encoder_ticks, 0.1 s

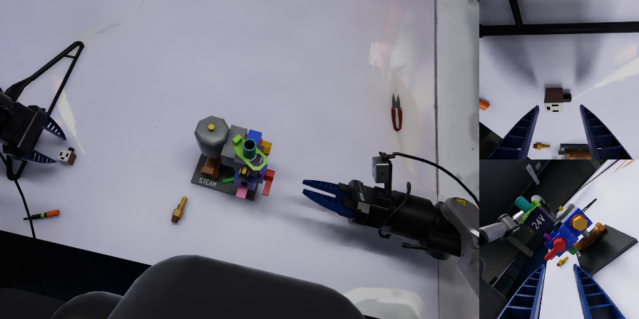R joints -33 -61 52 -72 7 -74 10, 345 -115 126, 8 100 4, 70 -3 -71, 39. L joints -36 80 -30 -54 105 89 21, 341 483 49, 1 -34 -94, 100 2 0, 57. Camera 127 -17 776, 36 8 -93, 22 -98 0
1668,1356,2643,1232,2129,1208,2161,39,1635,2954,1705,1429,3246,3064,2283,57

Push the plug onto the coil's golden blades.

1668,1356,2643,1232,2129,1208,2161,40,1649,2939,1700,1418,3241,3041,2278,58
